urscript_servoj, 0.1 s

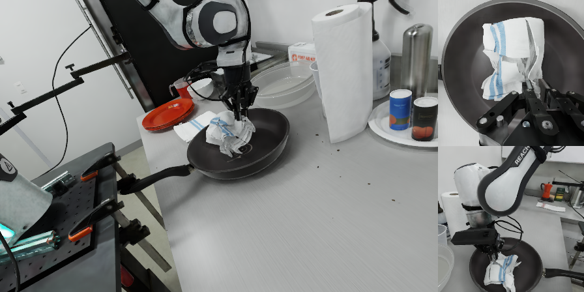R joints -4 53 15 -98 -18 134 102, 577 106 82, -24 -2 -97, 96 14 -24, 14. Camera 347 -533 429, 17 84 -52, 86 -38 -34
servoj([-0.0757, 0.9180, 0.2576, -1.7099, -0.3159, 2.3326, 1.7835])
rq_move(213)

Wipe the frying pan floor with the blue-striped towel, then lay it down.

servoj([-0.1549, 0.6807, 0.2931, -1.9295, -0.2999, 2.2969, 1.7346])
rq_move(254)
